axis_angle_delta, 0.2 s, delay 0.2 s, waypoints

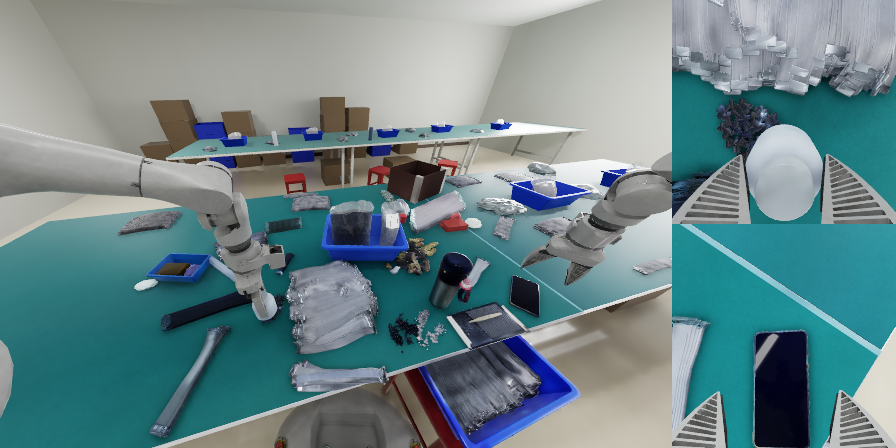R 492 -656 127, 19 -15 -97, -64 -77 0, 98. L 390 267 95, 0 0 -100, -92 -38 0, 69. Base. Camera 53 26 628, 82 2 -57, 2 -100 -1

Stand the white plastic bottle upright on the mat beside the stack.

right position: 0.1 0.0 0.1; rotation: -0.41 0.79 -0.45 0.2; gripper: 10.0
left position: -9.0 0.0 -1.1; rotation: 0.46 -0.84 0.28 0.5; gripper: 6.4
